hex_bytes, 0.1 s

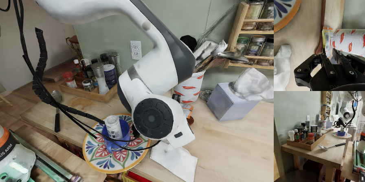R 121 395 391, 32 66 68, 32 -75 58, 28. Camera 469, -5 58 82, 100 8 0

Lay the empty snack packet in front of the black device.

8067FE7FE800800800AD9
